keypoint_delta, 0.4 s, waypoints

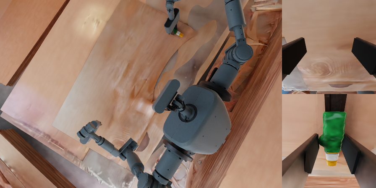R 262 1411 584, 26 95 -15, 50 0 87, 40. L -319 1337 -173, 3 100 -3, 53 1 85, 88. Camera 1455, 0 100 6, 100 0 0

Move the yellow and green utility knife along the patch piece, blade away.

R500519500520499535480499465 L500500500
